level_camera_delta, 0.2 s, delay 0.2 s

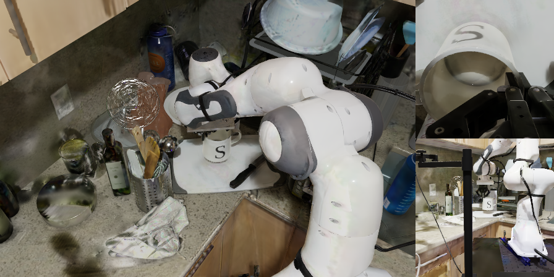R -8 926 867, -1 100 9, -100 0 -10, 6. Camera 1206, 0 73 68, 100 0 0

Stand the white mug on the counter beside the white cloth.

R501498503500499500494
